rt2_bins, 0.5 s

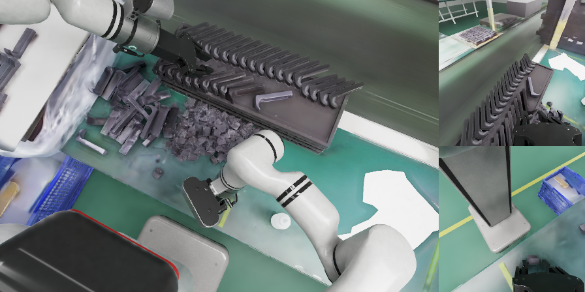R 211 -41 23, -28 18 -94, 53 85 0, 36. L 449 78 247, 38 -55 -74, -82 -57 0, 27. Camera 176 -93 763, 24 12 -96, 45 -89 0

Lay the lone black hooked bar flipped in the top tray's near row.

0 128 128 128 128 128 128 255 128 128 128 128 128 128 145
